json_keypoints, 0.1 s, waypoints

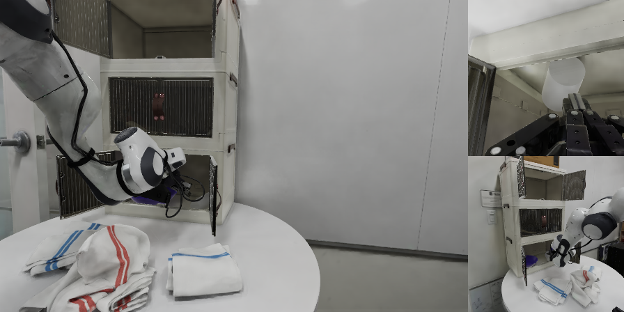R 846 -57 99, 70 -28 -66, 37 93 0, 1. Camera 47 -354 347, 98 16 -12, 16 -99 3
{"arm": {"points": [761.7, -24.0, 177.5, 841.9, -67.0, 98.5, 849.5, -47.9, 98.5]}}

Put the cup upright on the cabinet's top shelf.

{"arm": {"points": [762.9, -25.5, 173.2, 844.4, -67.4, 95.1, 851.6, -48.7, 95.2]}}
